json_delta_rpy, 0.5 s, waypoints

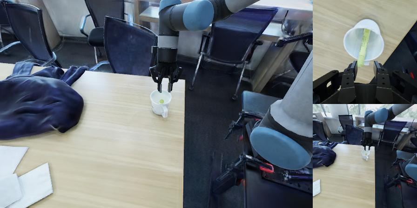R 423 -126 148, -3 45 -89, -94 -33 -13, 32. Camera 393 330 576, 9 -64 -76, -99 -15 1

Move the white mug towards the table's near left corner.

{"arm": {"position": {"x": -11.2, "y": -10.0, "z": 17.8}, "rotation": {"roll": -13.9, "pitch": -9.6, "yaw": 7.2}}}
